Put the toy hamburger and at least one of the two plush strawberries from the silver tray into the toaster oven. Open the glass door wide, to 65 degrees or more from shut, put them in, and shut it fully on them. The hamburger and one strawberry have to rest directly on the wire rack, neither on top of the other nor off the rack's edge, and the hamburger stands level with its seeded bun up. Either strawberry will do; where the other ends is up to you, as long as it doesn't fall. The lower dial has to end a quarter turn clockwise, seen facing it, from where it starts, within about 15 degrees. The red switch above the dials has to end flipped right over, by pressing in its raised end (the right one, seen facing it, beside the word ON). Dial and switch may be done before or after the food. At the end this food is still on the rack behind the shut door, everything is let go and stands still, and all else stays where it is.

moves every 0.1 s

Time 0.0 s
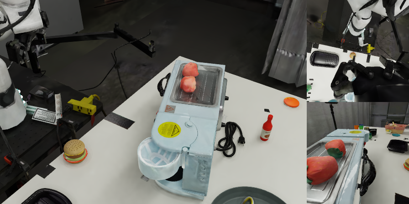C538 R420618450487594532534474590088e331543495

R512507505497487501460
R525514510494474501460
R536520513492464502461
R543524514490458502470
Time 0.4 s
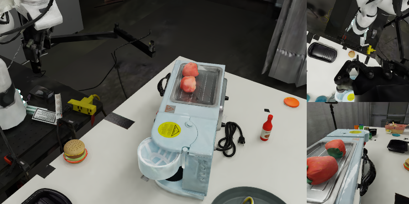C538 R426621454481595523513479597061e334540491

R545524512490456503480
R546523511490455503489
R547521510490455502500
R549520510490455502500
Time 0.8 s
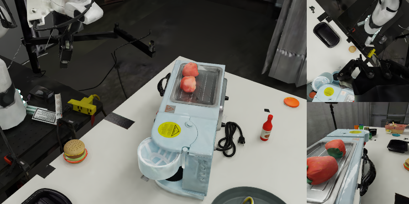C538 R437629459473596503470489595045e343535484

R549520510490456502500
R550520511491456502500
R550520512491455502500
R550521513491455502500
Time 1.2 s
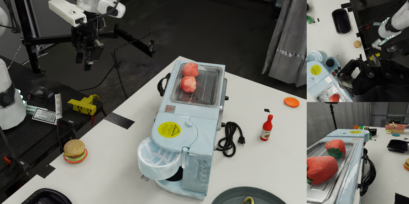C538 R449635462475595481432496573045e353532481

R550520514490456502500
R549520515490456502500
R548519515490457501500
R546519516490457499500
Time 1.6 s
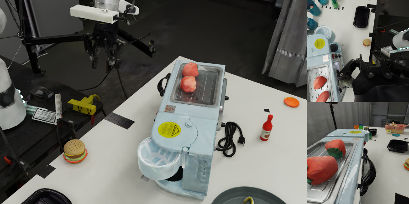C538 R462642467486591462407502538045e363530480

R544518516489458498500
R540518516488459497500
R535518517488460495500
R531518517488460494500
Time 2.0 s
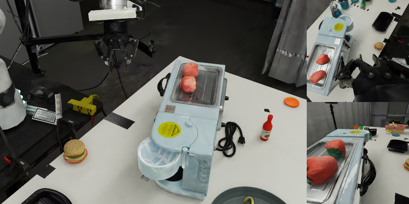C538 R474647471508585449400507498045e369530480

R527517517487461492500
R525516517487461491500
R522515518487463489500
R520515518488464488500
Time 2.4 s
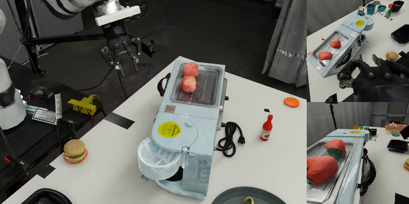C538 R483651476537575445411513457045e371530481

R518515517489465487500
R518515518489466487500
R517515518489466488500
R518515520489466488500
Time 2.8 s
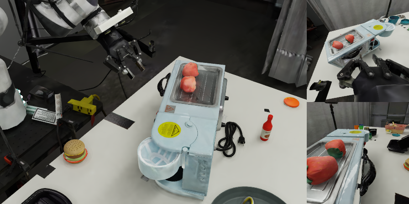C538 R489654480566560454435515425045e374530482

R512512516494477492500
R506509510498488496500
R503503505500496498500
R503498503
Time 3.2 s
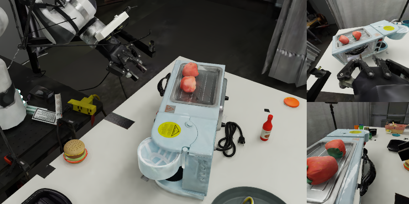C538 R491658483574556463447514416045e378531481

R503496501
R503496500
R502497500
R502497500
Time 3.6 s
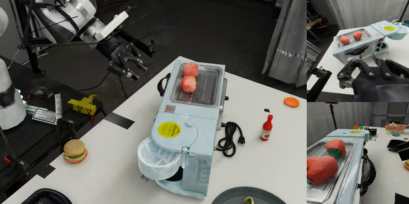C538 R491658483575555463448515416045e378531482

R501498500
hold
hold
hold
R503501501510505496500
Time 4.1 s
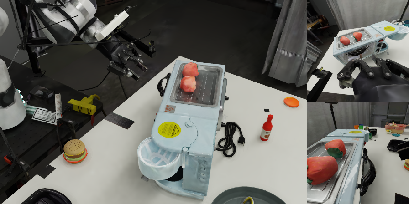C538 R492657483575554463448516416045e378531482

R505503501521510492500
R508506502529514489500
R508509502534515488500
R509513503536516489500
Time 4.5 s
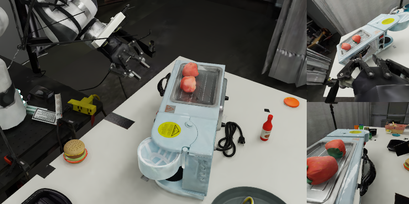C538 R494657483579553467442544431045e379531481

R509515504537516489500
R509516505537516490500
R509516506537516490500
R509516507537516490500
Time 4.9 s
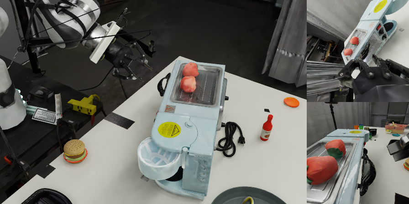C538 R497659484581552474442572462045e383531480

R509515507537516489500
R510515506535516489500
R512515505533515490500
R517518503525511492500
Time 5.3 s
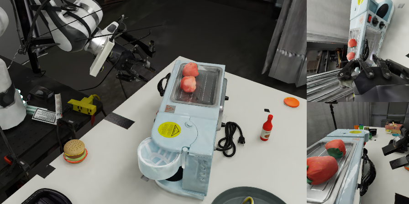C538 R500661485584550479448586499045e387532478

R521520501517508495500
R526523498510505498500
R529526497505502500500
R522522497
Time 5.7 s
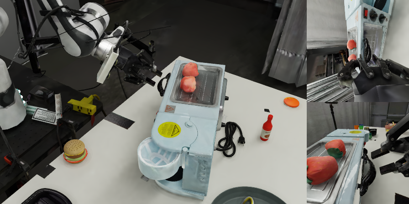C538 R506664485585549480453587511045e395534476

R514519498
R507514499
R503510499
R501507499
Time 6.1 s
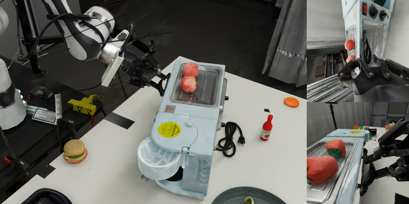C538 R509667485585549481452587512045e400535475

R500506498
R500505499
R500504500
R501503501
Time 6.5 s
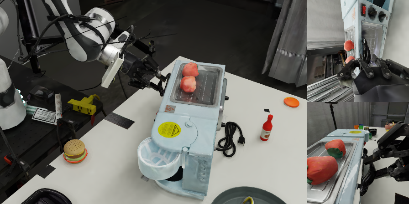C538 R509668484584550480452587512045e400536475

R501501502
hold
hold
hold
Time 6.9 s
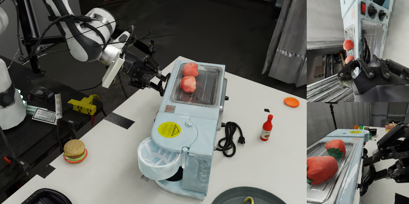C538 R509669485584550481451587512045e401536475

hold
hold
R499499499500500500460
R499499499500500500460
R499499499500500500460
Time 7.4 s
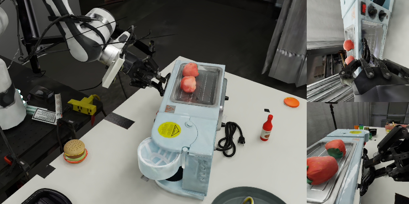C538 R509669485584550481451587512028e401536475

R499499499500500500467
R499499499500500500477
R499500499500500500478
R499500499500500500478
R499500499500500500478
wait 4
R491502502499500497490
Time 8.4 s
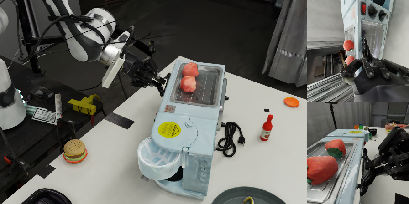C538 R509669485585550481452587512022e401536475

R482504504498500494490
R474507506498500491490
R468510508498500490490
R465514509498500490490
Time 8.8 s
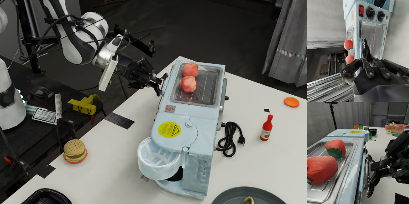C538 R506669485589541479460591510022e402537476

R462518509498500491490
R461521510499499492490
R460525510499499493490
R467522508500499496490
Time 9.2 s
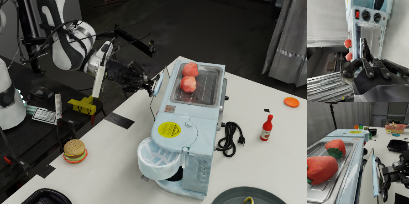C538 R499672487593529478471596507022e407539478

R474518506
R481514505
R484512504502500503490
R485511504502500504490
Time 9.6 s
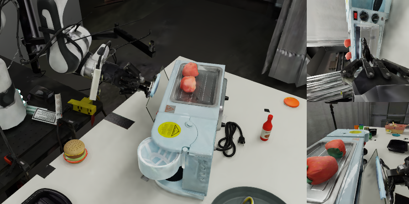C538 R497674487594527478474596506022e410540478

R485511504502500504490
R486510503501500503490
R490508502
R493505501
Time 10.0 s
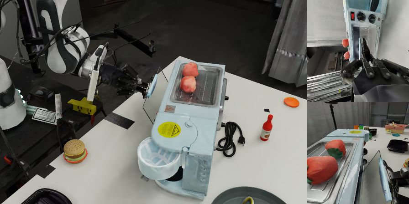C538 R495676488593529479472596507022e410540479

R495503501
R496503501
R497502500
R498501500
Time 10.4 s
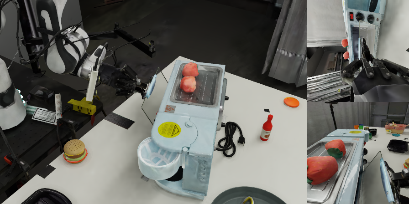C538 R494676488593530479471596507022e410541479

hold
hold
R500499500500500500540
R500499500500500500540
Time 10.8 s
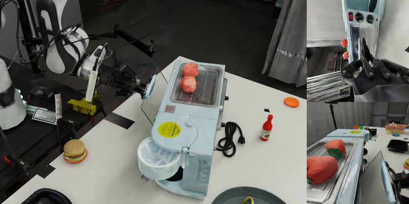C538 R493677489593530479471595507026e410541479

R501498499500500500540
R505496498500501499540
R508494498500501499532
R508494498500501499523
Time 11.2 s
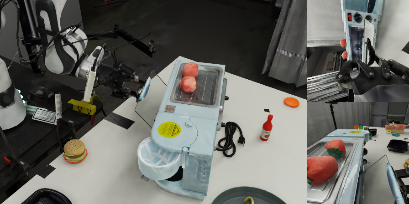C538 R492678489593531479470595507062e410541479

R508494498500501499514
R506495498500500499506
R504496498
R503496498
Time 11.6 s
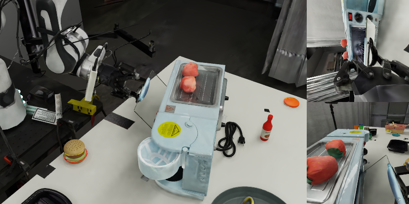C538 R493677489593530478471595508072e410541479

R503497499
R502497499
R501498499
hold
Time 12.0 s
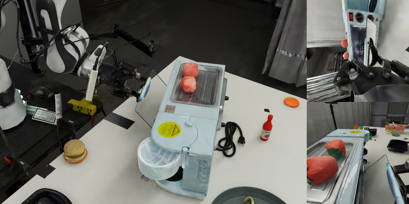C538 R494676488593530478471595508072e410540479

hold
R493514501501500505500
R487527503502500510500
R484540504503500512500
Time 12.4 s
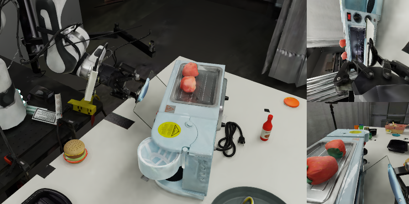C538 R492679488591535479466594508072e410541478

R484548504503500512500
R487553504503500511500
R490558504503500510500
R490554505503500509500
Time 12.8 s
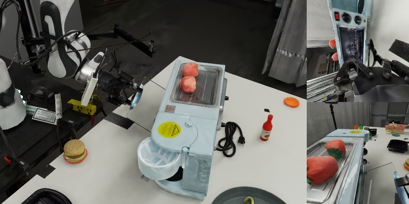C538 R488689489588543480458590510072e415544477

R489549505503501508500
R482535507502501505500
R476523510502501503500
R476498509
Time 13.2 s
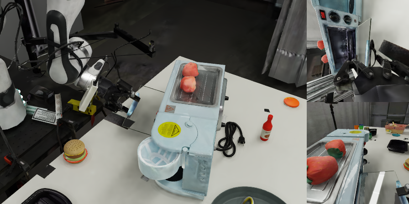C538 R484698490585549480452587511072e421548477

R478477509
R494461504500501497500
R507451498500501495500
R530460490499501492500
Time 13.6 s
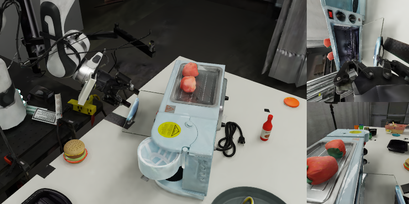C538 R486689491586546481455589511072e415543478

R547474484497501490500
R559491482497501489500
R569504482497501489500
R550514488498501492500e541528494
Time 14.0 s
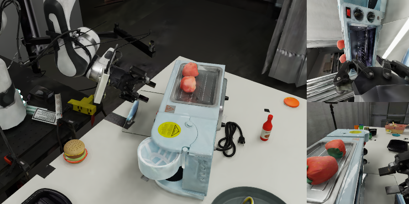C538 R503679485591535479466594508072e413542476

R529521496499501496500e535525498
R510522504
R500518509
R498514510
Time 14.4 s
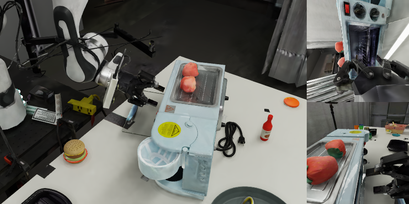C538 R509682483592533478468594508072e419546475

R497511508
R497510506
R498508503
R500505500
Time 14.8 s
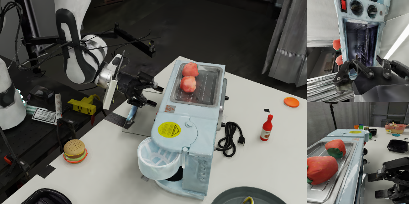C538 R508685485592532479468595507072e421548475

R500502499
hold
R500498499
R499498499
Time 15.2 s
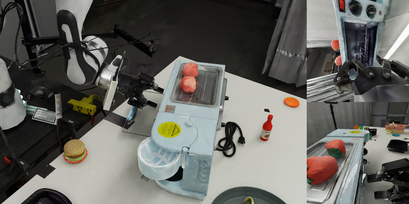C538 R508685485592532478468595507072e422549475

R499498499
R499498499
R507502497500500500460
R516507495500500499460
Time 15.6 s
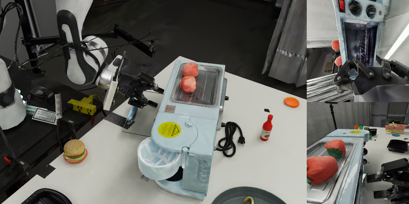C538 R509685485592532478469595508064e423549475

R524510494500500499460
R529515494500499499469
R532516495500498500479
R534515495500498501488
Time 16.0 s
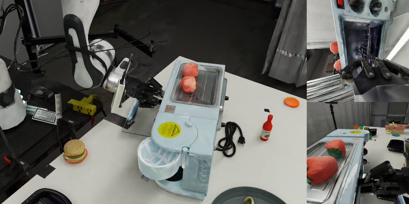C538 R516686482593530477471595508029e426552474

R525513497e514513499
R516511499e509509501
R508509501499498503500
R503507504499497502500
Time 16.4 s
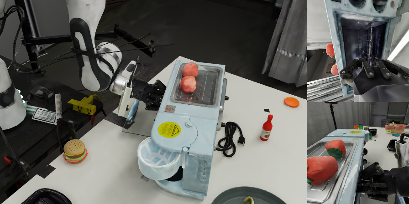C538 R521688481593529476472596509028e428554474

R501506505500497502500
R501506504500498502500
R501506503
R501504501
